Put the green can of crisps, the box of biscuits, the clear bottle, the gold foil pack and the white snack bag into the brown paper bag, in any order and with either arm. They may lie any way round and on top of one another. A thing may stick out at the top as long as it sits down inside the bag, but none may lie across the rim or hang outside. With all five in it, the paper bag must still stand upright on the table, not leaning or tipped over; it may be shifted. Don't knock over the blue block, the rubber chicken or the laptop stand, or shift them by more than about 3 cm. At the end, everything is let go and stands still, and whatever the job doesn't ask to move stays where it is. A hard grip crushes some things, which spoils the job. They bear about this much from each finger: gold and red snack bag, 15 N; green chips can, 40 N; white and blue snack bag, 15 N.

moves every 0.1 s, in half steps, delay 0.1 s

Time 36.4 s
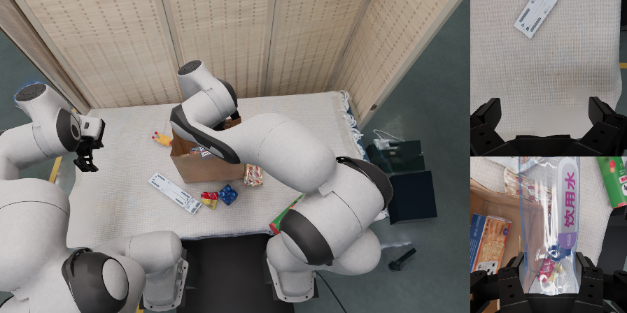C562 R487707371523596487532480407046e543619286 L379703355501600500504500400085e426624245

R425496527493524505490
R432494524493520505490
R440492519494518503490
R446490515494516503490
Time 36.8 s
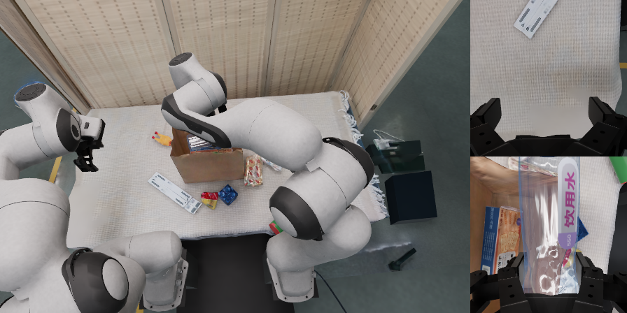C562 R476708378519597484518481404046e539621297 L379703355501600500504500400085e426624245

R453488510494512503490
R459486506496510502490
R466486503496508502490
R470486499496506502490
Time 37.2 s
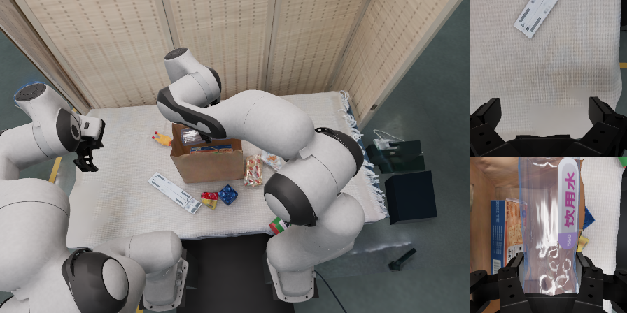C562 R471709382517597482511480403046e537622303 L379703355501600500504500400085e426624245

R472486497
R472486497496504502490
R472486497
R476484494498502500490
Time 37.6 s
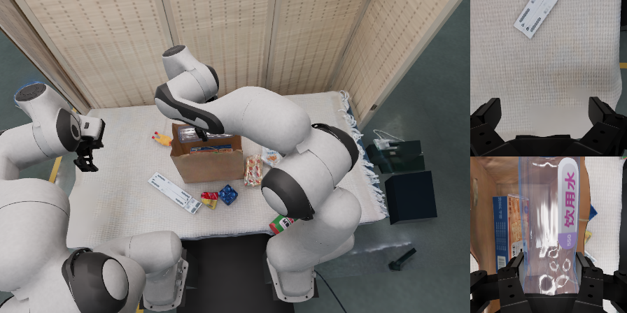C562 R469709383516597481508480402046e536623306 L379703355501600500504500400085e426624245

R481484490
R485484487
R487484485
R489484485
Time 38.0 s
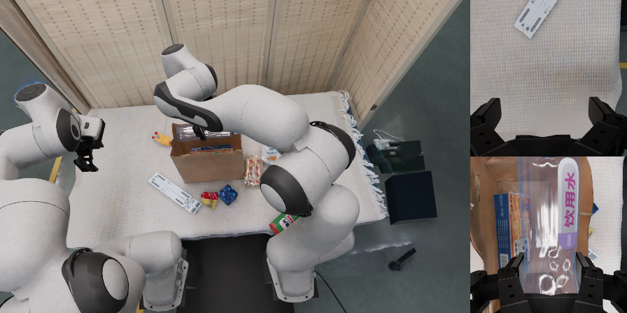C562 R468709384515597481506480402046e535624308 L379703355501600500504500400085e426624245

R491486487
R495490493
R500496498
R504498500
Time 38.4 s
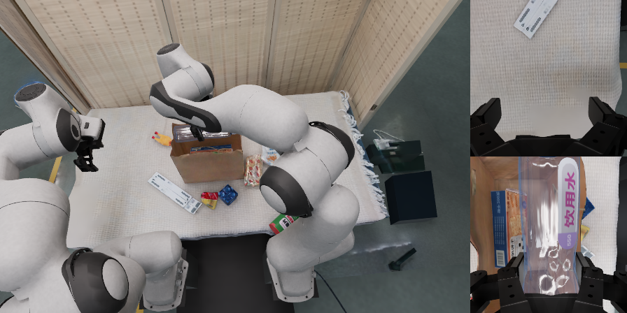C562 R466707382516597481508479402046e535624307 L379703355501600500504500400085e426624245

R506500501
R504500500
hold
hold
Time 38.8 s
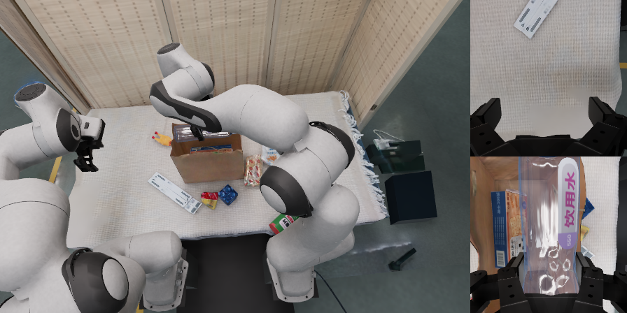C562 R466707382516597480507479402046e535624308 L379703355501600500504500400085e426624245

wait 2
R500530498
R500560500
R500562500
R500582504
R497592506
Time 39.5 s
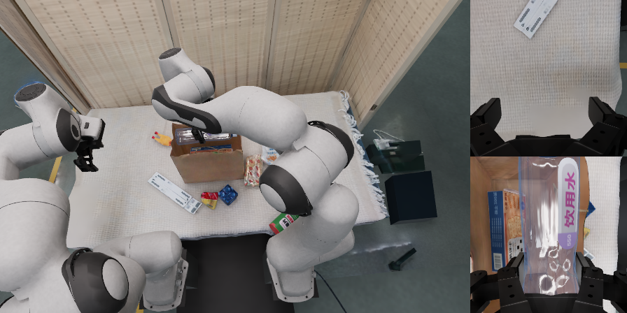C562 R467712382517596479507478403046e535624308 L379703355501600500504500400085e426624245

R497602506
R498578504
R498578504
R498582504
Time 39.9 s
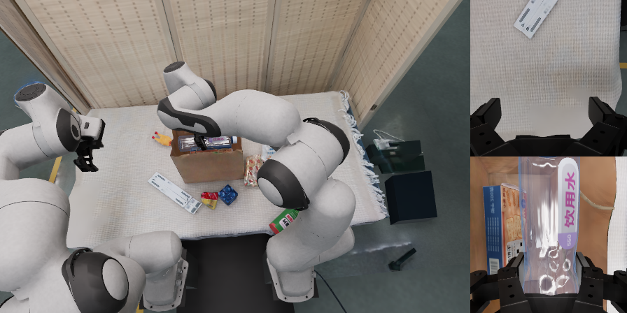C562 R467726382517596479508477403046e534626312 L379703355501600500504500400085e426624245

R498592504
R498574504
R498580502
R498584504
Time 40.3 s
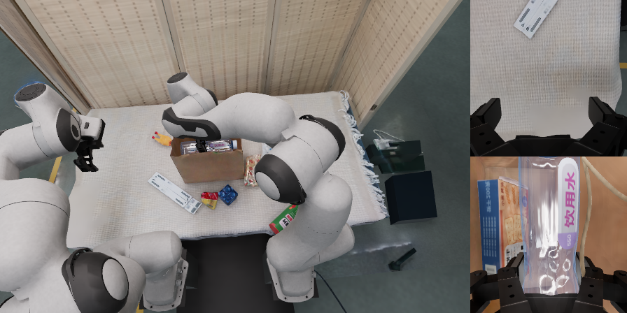C562 R467737382517596479508477403046e533628316 L379703355501600500504500400085e426624245

R498596504
R498576504
R498574504
R497568506
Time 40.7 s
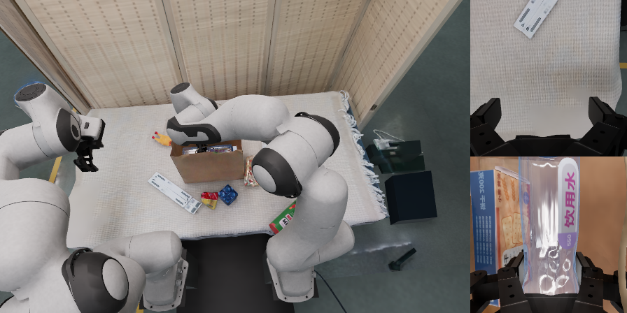C562 R466748381516596479508477403046e531630320 L379703355501600500504500400085e426624245

R499564506
R500560504
R500544504
R498538504
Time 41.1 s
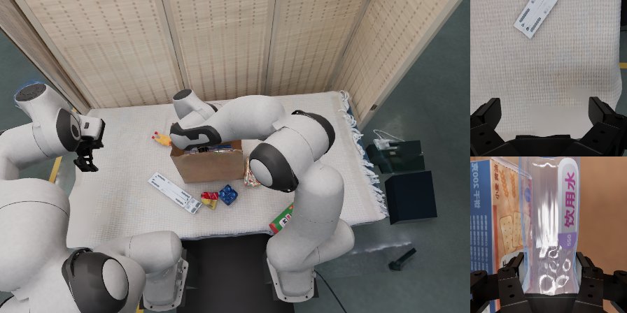C562 R467755382516596478508477403046e531632323 L379703355501600500504500400085e426624245

R498532504
R497532506
R500532504
R500534504
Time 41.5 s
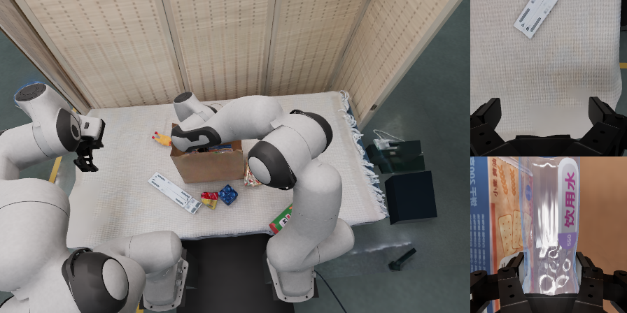C562 R466758382516596478508477403046e530633325 L379703355501600500504500400085e426624245

R500534504
R500534504
R500528504
R500522504
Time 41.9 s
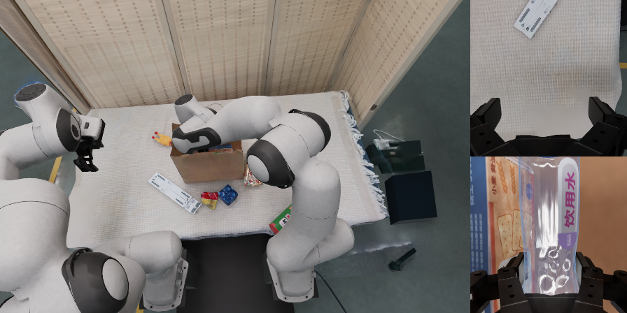C562 R466761382516596478508477403046e529634326 L379703355501600500504500400085e426624245

R500516504
R500512504
R500510502
R502506500
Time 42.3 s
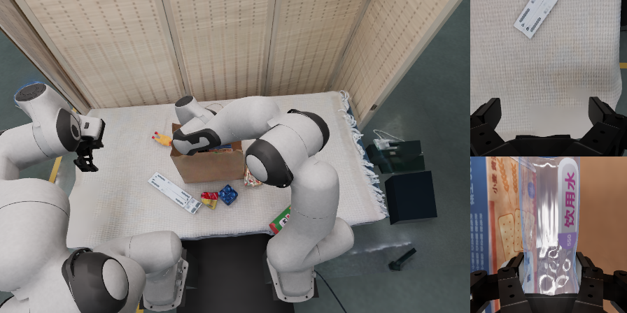C562 R466763382516597480508478403046e529635327 L379703355501600500504500400085e426624245

hold
hold
hold
hold
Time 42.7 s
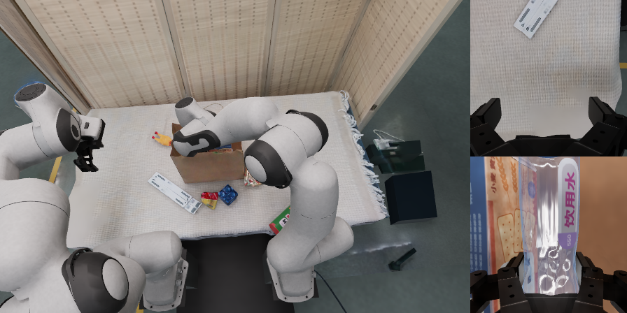C562 R466764382516597480507479403046e528635327 L379703355501600500504500400085e426624245

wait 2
R500498500500500500514
R500498500500500500510
R500498500500500500510
hold
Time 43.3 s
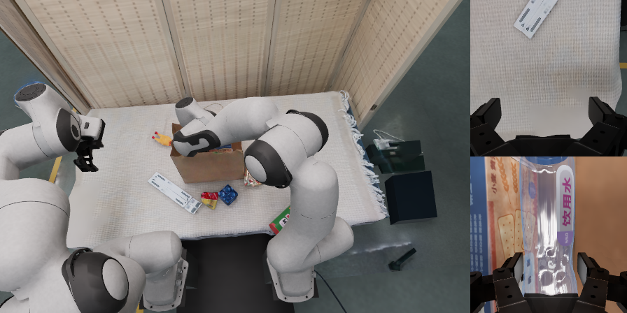C562 R466764382516597480507479403055e528635327 L379703355501600500504500400085e426624245

hold
hold
hold
hold
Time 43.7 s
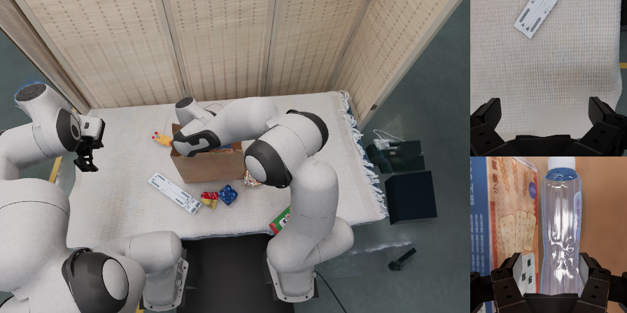C562 R466764382516597480507479403056e528634326 L379703355501600500504500400085e426624245

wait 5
R500466500
R500434500
R500388498
R501354494
R499336490
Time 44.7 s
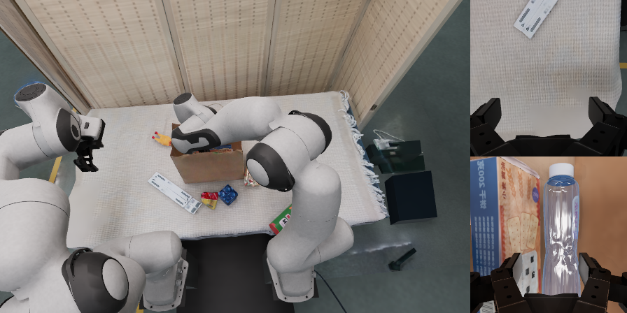C562 R467755384517597483507481402056e530632323 L379703355501600500504500400085e426624245

R497330488493500505500
R499336486491500505500
R499342486489498505500
R525360472489496505500
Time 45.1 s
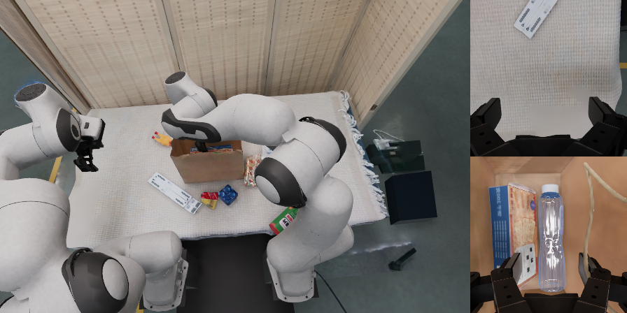C562 R467729384518597484506483402056e533626312 L379703355501600500504500400085e426624245

R548374462487494507500
R569416450485492507500
R581450445485492507500
R588478442485492507500
